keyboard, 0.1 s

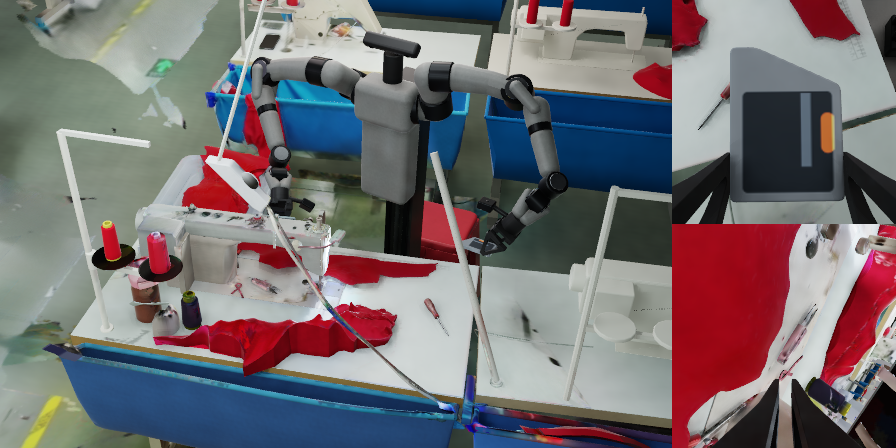R -174 1508 2062, 1 63 -77, 23 -75 -61, 8. L 424 1406 1854, -54 83 13, 47 16 87, 68. Camera 1600, 0 58 81, 100 0 0

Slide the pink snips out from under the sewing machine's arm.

R> a10 f3 e1 l1 L> x41
